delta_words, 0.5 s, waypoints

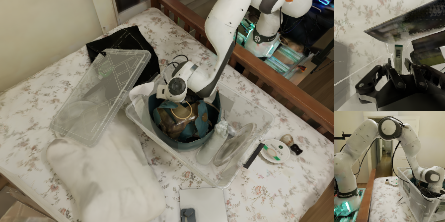R 47 1087 607, 1 94 33, 60 26 -76, 42. Camera 1123, 0 89 45, 100 0 0

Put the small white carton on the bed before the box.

R right 3 up 2 away 1 tipright 1 close 1
